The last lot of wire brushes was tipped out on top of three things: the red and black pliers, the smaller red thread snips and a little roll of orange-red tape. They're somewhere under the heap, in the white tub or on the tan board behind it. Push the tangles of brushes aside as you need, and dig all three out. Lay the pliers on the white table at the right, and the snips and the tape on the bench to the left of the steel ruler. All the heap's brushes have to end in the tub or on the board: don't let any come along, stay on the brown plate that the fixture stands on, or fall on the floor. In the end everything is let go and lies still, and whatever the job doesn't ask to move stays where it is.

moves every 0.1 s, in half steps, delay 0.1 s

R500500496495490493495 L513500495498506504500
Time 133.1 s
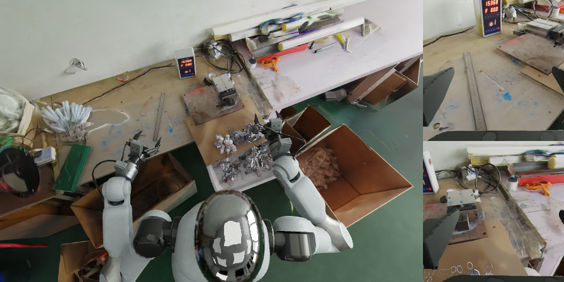C568 R562722370488521597599500512099e628736232 L430729345532525591594504465099e410741194

R499498492487480487495 L523498490495512510500
R507492487480468476487e593374517 L548496476488526519500e415430504
R507488485475460471490e606328524 L569496466485538527500e386400517
R517486488473458465484 L582496460483546533500
R515488489473456467489 L586496458481546532500
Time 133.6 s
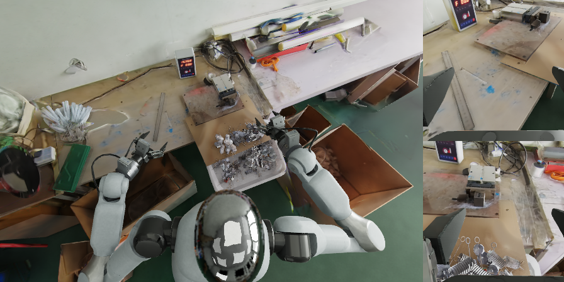C568 R560722364465544583589488544084e642712236 L444729339548542577580515442099e393727199

R517490490473456467485e541320538 L588492458481546534500e396388584
R525496490477456470490e519356536 L593492457483548535500e398362601
R515502489478470476493e507386531 L555498471490528521500
R526500484471464469489e500346546 L557498469488528519500
R530498477462452460491e484310567 L582498460483538527500e451348616
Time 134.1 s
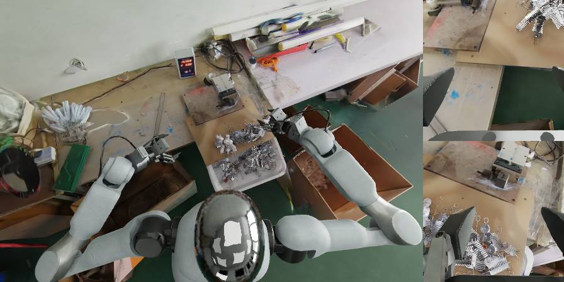C568 R558721362453559565571482568067e648685245 L463727330558563551552520417099e374702219

R539496472455440449485e469288590 L601496451487552527492
R557494475460450452489e469302571 L572502465491536515492e485430597
R580490483468466457493e472324544 L525500488497512506494e497472536
R595486491478482462500e476356516 L498502504
R588484500487494473500e484400498
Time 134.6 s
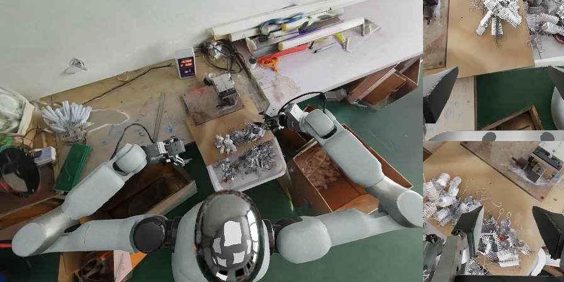C568 R557721358449576540547486587052e646669255 L476726325559573534529520406092e368684236

R558488505495502487500e491450491
R520498504
hold
hold
hold
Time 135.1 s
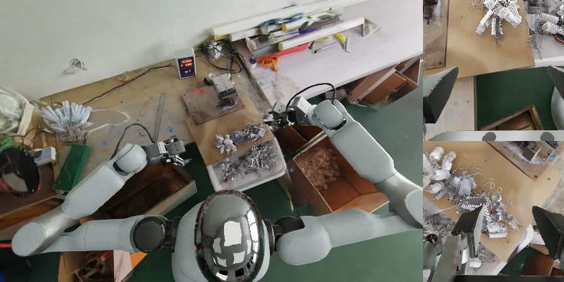C568 R564720358454580538547485587052e644658256 L476726325559573534529520406092e368684237

R501510506498492496500 L513506491498502500495
R503522510497484494500 L526514482496504502495
R512554519493468487494 L556532463492512499484
R515544515495478489494 L543524472494510499486
R513522511496496496500e486480519 L518512484496504500490
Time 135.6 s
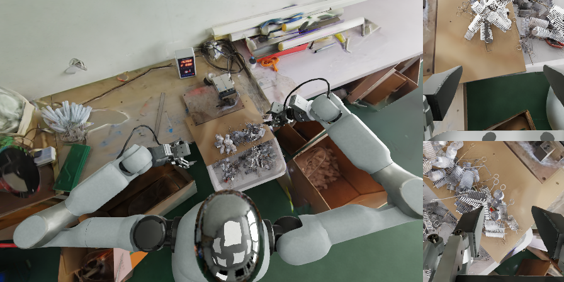C568 R565727361454584529531485594048e642655261 L484730320562574528524517404077e368684241

R504502502e496486502
hold
hold
hold
hold
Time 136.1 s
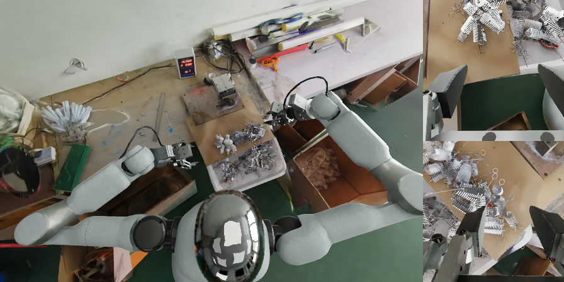C568 R565727361454584529532486594047e639652265 L484731320562573528524517404075e368684243

hold
R504514504498492496500 L515506493496504496494
R505526509497484494500 L528512485493506491494
R512556519491466487495 L560530463487512485478
R521578528488454481495 L583542448482518480481
R529592537488448477492 L594556437481522486478
R528594539488446477494 L592560442489520493488
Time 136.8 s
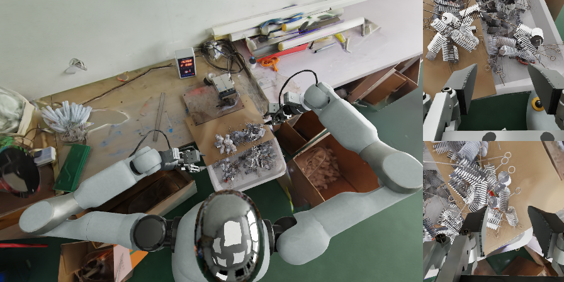C568 R568741366458591507497490599041e630650280 L500738311572568513514504401050e370684254

R523590534488454481493 L583558450494516497487e528494607
R515584530492464483495 L572556457496512502492e534484610
R508570519495478489500 L555548475500508504495
R497560506497488494500 L545540488500506502500
R496548500 L534534497
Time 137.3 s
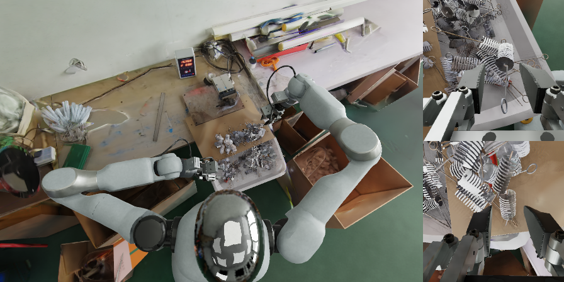C568 R571759371470595491468499595034e616655300 L517751303573568504504501400038e377684276

R490542497 L530530503e531484555
R494524497500500500466 L516516502500500500462e519478536
R498508496500500500466 L502506504500500502462
R500500498500498500477 L500500502500500500473
R500500498500500500483 L502502502500500500483
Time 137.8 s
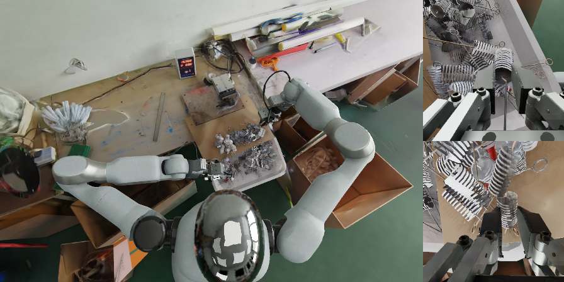C568 R569765371470595491467499594017e614658302 L520755303573568503504501400018e381683284

R500500498500500500484 L502502502500500500483
R500500498498500500484 L500500502500500500483
R510482503 L500484502
R517462512 L500470502
R515446515 L502460500
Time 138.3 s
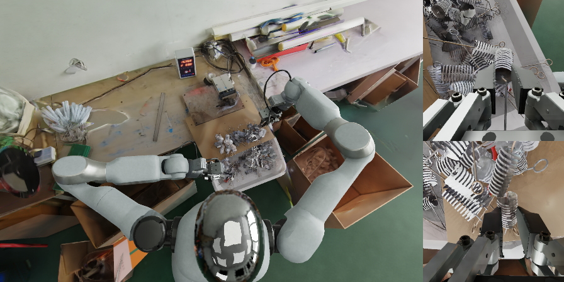C568 R571762371470595489467501594017e614657301 L520752303573568504504501400018e381682284

R509442515 L502460498
R503464508 L502476498e500472498
R502486504 L500490498e502478500
hold
hold
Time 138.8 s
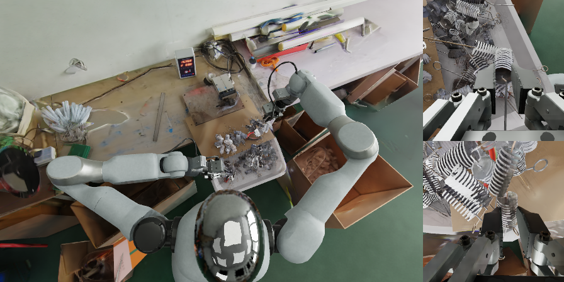C568 R573755373470595490467500594017e614655301 L520747303573568504504501400018e381678285

hold
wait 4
R493502511 L518502500499498506490
R484502523 L534504497499494512490
R465504549 L571508495500492524490
R451504570 L597516491497488534490e689430669
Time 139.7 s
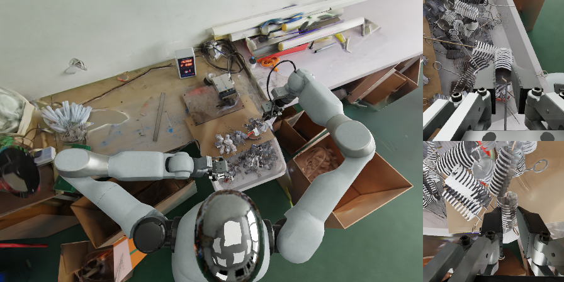C568 R569755377470595489467500594017e609657305 L527749302565575506510499400017e392675296

R446512577 L589530494499494528490e684426632
R452518578 L557548509504494520490
R469530555e432536540 L527566509501494512490
R482540537e453530526 L514570503e558492524
R502542518 L502564502e541480512
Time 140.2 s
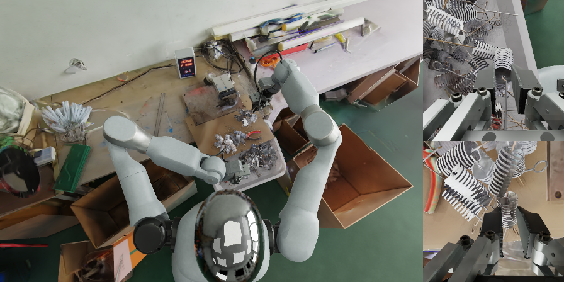C568 R559760391470595489466500594017e594665315 L542761301553584508515500401017e422668318

R501538508 L498552504
R500518504502500498522 L498528502500500500525
R498506502502500498522 L500510500498500500525e514482501
R498500500500500500518 L500502502500500500521e512476499
R502502500500500500506 L500500504502500502507
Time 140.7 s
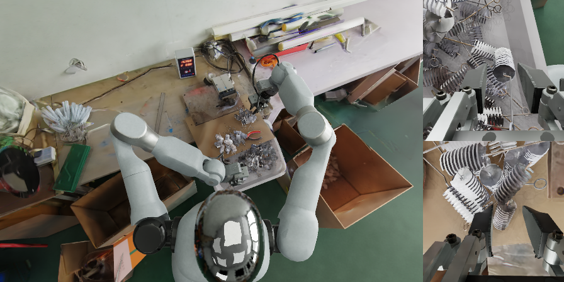C568 R558765392470595490467499594036e592667316 L541767301553585508514500401039e427665320

R508482505 L494488499
R512464505 L490474499
R526426496500504500500 L470454497498492504500
R538402485500506502500 L452444495495486510500e473420465
R544410440502512502520 L438454498494472518500e495408465
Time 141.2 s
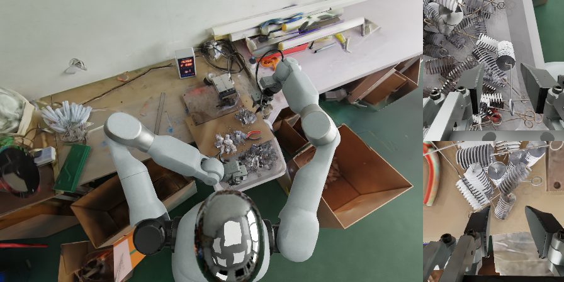C568 R564752390470595490468500595037e599660311 L535760301549587509520498402041e425658317

R542434396500518504520 L427472503494460524500
R539458361496516504529 L432488500492458525500
R531468360496516504519e600436379 L440494502492460525500
R518478393498510504517e567458408 L459498504494472520500e527458489
R511488427498506502509 L475498510497482512500e519472492
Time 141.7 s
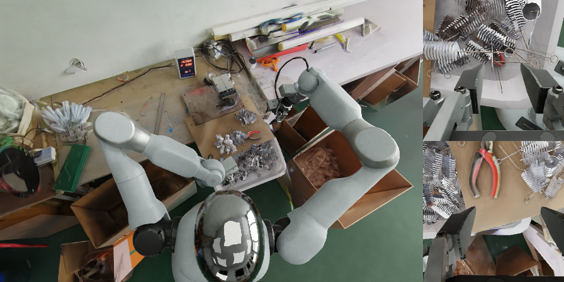C568 R574740364466594496484499599072e620644290 L519757300525596514553498415041e427644312

R503498466498502500505 L487500509499490506500
R501500488 L495500506
hold
hold
hold
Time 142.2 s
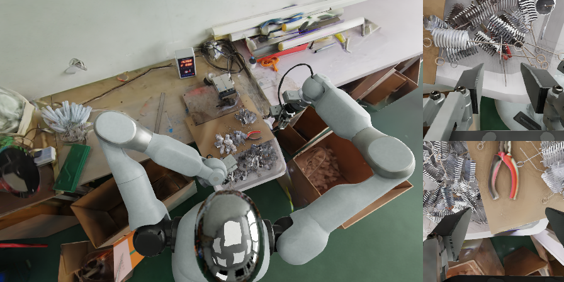C568 R574740360466594495485500599077e624643285 L517757301522597514556500417041e428642311

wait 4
R494518499 L506504505496492496500
R488534499 L509508507495486491500
R474576494 L517520512487472485500
R465604493 L525528516482462478500
R463604486 L526534521482462480500e464578521
R469586487 L527538517484466482500e470582519
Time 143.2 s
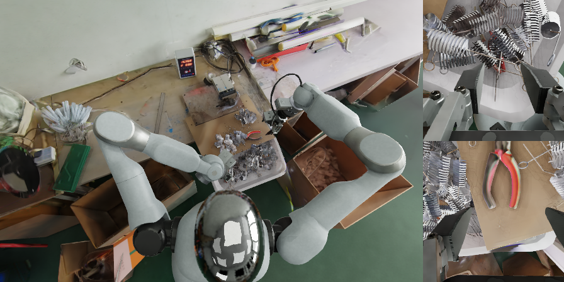C568 R568757360466594496486499599077e623647289 L521762305532594511574483434041e424650313

R474568494 L527538513487476485500
R479560492 L523536510493484489500
R482548494e499530514 L515532507496492496500
R484540496e501530512 L512530503e505546513
R488522499 L508516503e497536508
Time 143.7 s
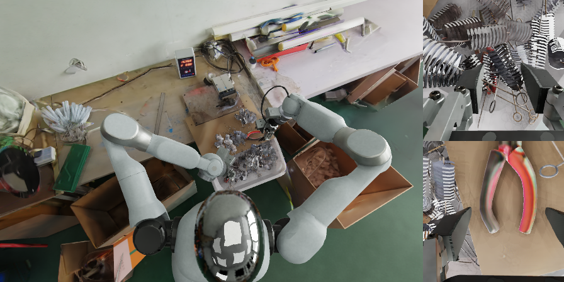C568 R563771358466594495485500599077e621653294 L526771308537592510580474445041e422662317

R496508500 L504506498
R500500504502500500460 L502498502500498500460
R500500504502500500460 L500498500500500500460
R498498500500500500460 L502498500500500498470
R498498500500500500460 L502500500500500498473
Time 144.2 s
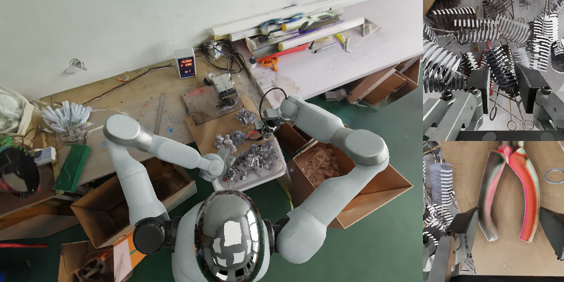C568 R563772358466594495485499599060e621655295 L526772308537592510580474446027e422666318

R498498500500500500460 L500500498500500500473
R498498502500500500460 L500500498500500500474
R498488502501500492490 L498486498
R500478502504500482490 L496472498
R508458503505498470490 L492450503504508500490
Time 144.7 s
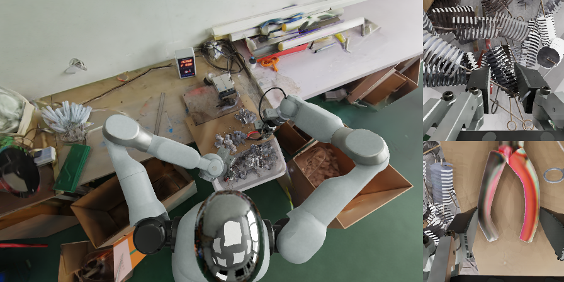C568 R563770359472596497486499599060e620652295 L526769307537592510580473446027e420664316

R520446502505498464490 L485436507508516501490e460474474
R543450508504498476490 L481426510516528500490e449470465
R565464510503498488490 L479426510520538500490
R575460511500502502490 L483444506516530500490
R563444514499502514490e544506458 L489464507510518499490
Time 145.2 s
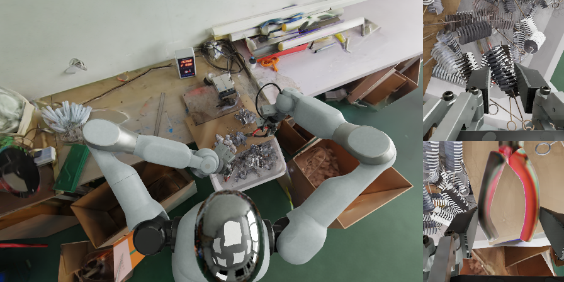C568 R574759359487599498484500599060e618644292 L522753309539591512565482426027e412657310

R537420514498504526490e546512456 L494486501504508500490
R513404511497504532490 L500494502e503480494
R503418512500502526490 Le506480497
R505446513502502516490
R503478506501500508490
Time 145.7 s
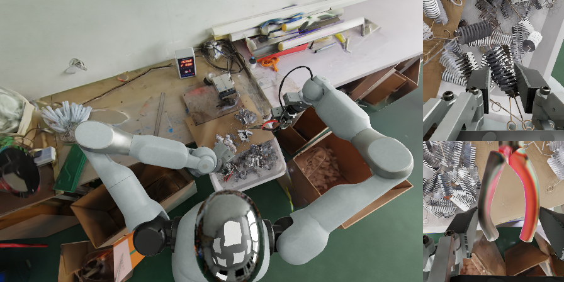C568 R578742360467594495485500599060e626645284 L521751310540591512563483424027e410654307

R502490504
hold
hold
hold
R494494518500508500490 L491492513500502498490
R489490531500514502490 L481484526503502494490
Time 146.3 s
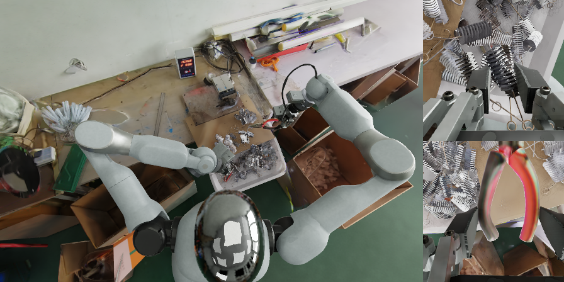C568 R578740361465594496487500599060e625645285 L521751309540591511561482423027e406654304

R483482571502532502490 L458466564507502489490
R482476603504548504490 L440454585507504487490e406500413
R497478620505556509490 L427460614507502487490e418500414
R514488624505562511490 L425472630507502487490
R539502622503564510490 L426498640505496492490
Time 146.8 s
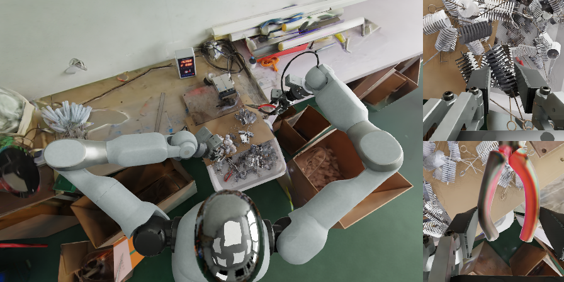C568 R575736385461591514529498596060e621648291 L507742330551585514555480419027e392655292

R547508617505564511490 L432516644502494496490e498496496
R563528615505564509490 L446534619498496500490e522480518
R572546609505564509490 L454544602498494504490
R581570600503560506490 L471556568495494506490
R586584589502556502490 L480562546495494506490e541484538
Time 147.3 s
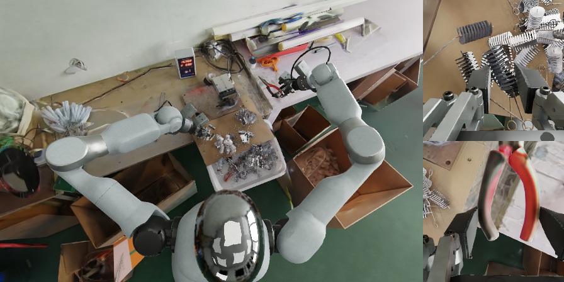C568 R589744413468587538576499565060e618659299 L496751356551585514557479421027e393656293

R570588567498542500490 L489554527495496506490e543470532
R552584549496532498490 L488544519495496508490
R530574527494516495490 L493522511498498504519
R513568509492506495490 L495508506500500500519e524470506
R506550503494502495490 L497498506500500500516e528458503
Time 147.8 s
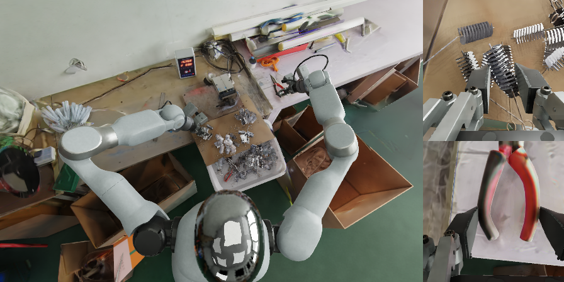C568 R599764423479589541589500546060e611672307 L495760359548587512559478422039e399652298

R504534502 L493498505500500502505
R504514502e481498512 L488482503504500498500
R502504502e481490510 L480468498504500496500e495462471
R506500501499498494520 L478440476507502495500e485442448
R504498502498498496520 L474424457509504495500
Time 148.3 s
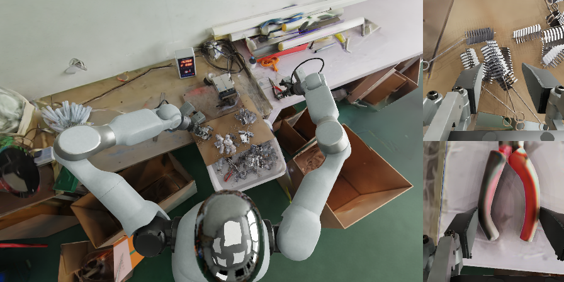C568 R600769423480590539589500546061e608673309 L491753358550586514558480421043e400644294

R504482496502498500517 L504442418504504498500
R509470487504498500506 L535470387e500450454
R517434469508494505500 L560496359495504508500e530440479
R512410455509488507500 L562510355497500512500
R506404432508480505500 L570526354495498516500
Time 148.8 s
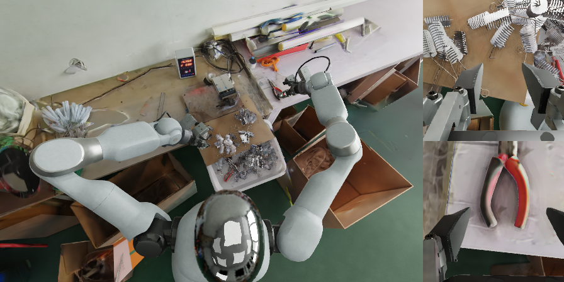C568 R603756419477587544587499549078e615665302 L499746333547587516559482422043e403633286

R488414411504470502500e556420423 L572540356492496517500
R459440384498456500488e543428426 L566552374492494519500
R451462365495446493488 L561560385492492521500
R442480354491442491482 L544546422496494516496
R441480356491442491489 L527530450497496510500e557530552
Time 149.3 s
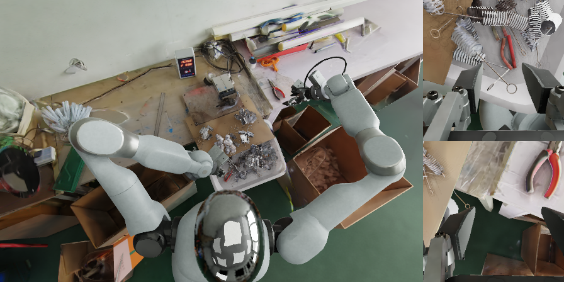C568 R597741390464588531562498578065e628649284 L516757304533594514567487426043e425627299

R446490352493442489486 L508514483500496504500e503540536
R452496351493442487491e532486437 L505506492
R456506345491440487489e532496437
R456508349493440485492 Le485522511
R465512360495446485491 L498502504e479530514
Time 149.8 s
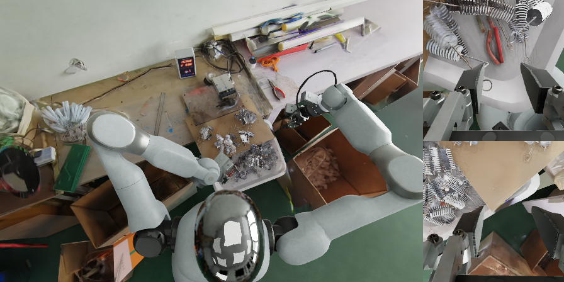C568 R587739355466594508515497599047e634644269 L517758302531594514568489427040e429632305

R468514368495450485494
R481514406497464490495
R484510438497478494500 L498500504
R497506470496490498500 Le483526510
R499504486 Le483526510
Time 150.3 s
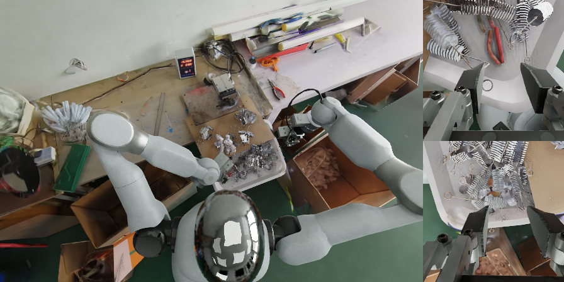C568 R583741335472596497487499599041e637643261 L517759302530594514568489428040e427635306

R504504496
R504504498
R504504498
R504502498
R504502498
hold
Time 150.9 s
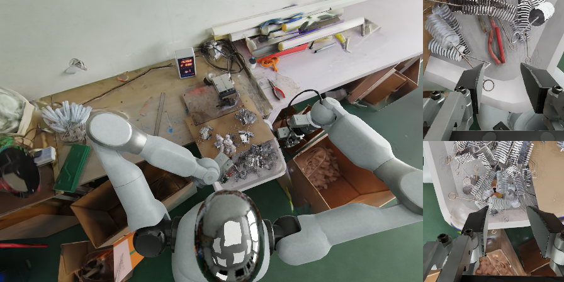C568 R583741335472596497487500599041e637643262 L517758302531594514568489428040e427638308

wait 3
R494518497 L502514500498496504500
R488534497500498498500 L506526503497490506500
R477566492500496498494 L513550507497480510500
R471586489500496498494 L519570510495474514500e562588564
R473582485498496498495 L517568510495480512500e539606560
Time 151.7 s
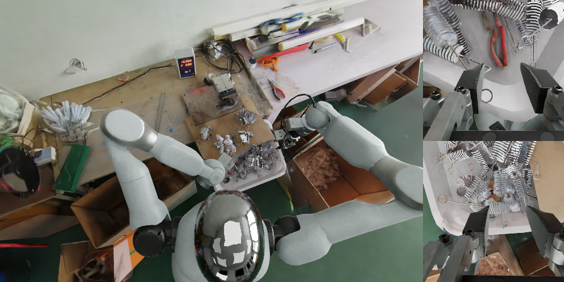C568 R580753335473596498485498599036e636644265 L519768304522596516577493437040e434644314

R477566488 L520556506495486506500
R483552492 L515546509498492502500
R485548493 L509544511e500574522
R486540495 L505540511e486584519
R486536495 L508534505
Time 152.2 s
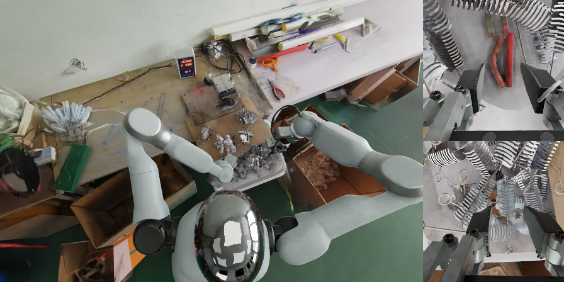C568 R576767333474596497484499599035e634647272 L522780306518597515581494442040e439662322

R492520497e503516508 L506518503
R496506498e504512500 L502506500e498522504
R496498500500500500466 L500502498500500502460e496518502
R498498500500500500466 L500500498500498502460
R498500500500500500476 L500500498500498500471
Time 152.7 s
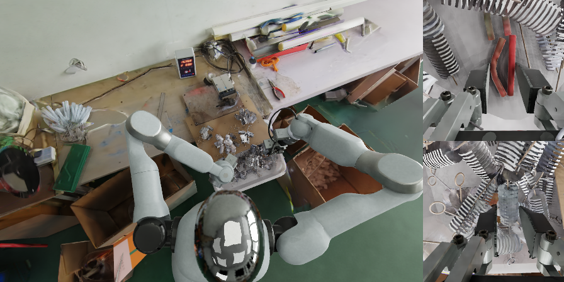C568 R575769333474597496484499599018e634649274 L522782307517597515582494443025e438669323

R498500500500500500483 L500500498500500500476
R498500500500500500484 L500502498500500500476
R498498500500500500484 L500500500500500500476
R500486500 L493492491496504498490
R502474500 L488484483492508497490
